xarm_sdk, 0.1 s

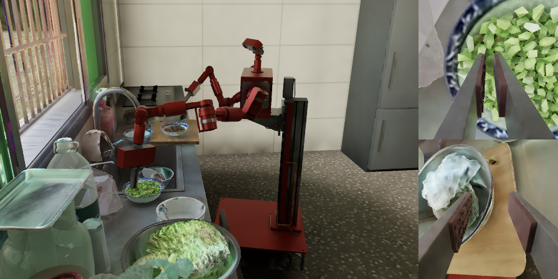R 565 -344 143, 57 37 -73, 10 -92 -39, 35. L 531 768 73, 14 12 -98, -53 -83 -17, 8. Base. Head 31 46. Camera 8 2093 784, 14 -93 -34, -99 -15 0
right.set_servo_cartesian([564.9, -343.7, 143.2, -151.8, -34.3, -10.4])
right.set_gripper_position(317)
left.set_servo_cartesian([530.8, 768.2, 73.0, -169.9, -3.0, -33.3])
left.set_gripper_position(69)
base.move(0.0, 0.0, 0.0)
head.move(31.4, 45.8)

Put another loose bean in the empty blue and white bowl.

right.set_servo_cartesian([564.9, -343.6, 143.2, -151.9, -34.4, -10.4])
right.set_gripper_position(309)
left.set_servo_cartesian([531.8, 768.0, 91.4, -169.9, -3.0, -33.3])
left.set_gripper_position(55)
head.move(31.4, 45.6)
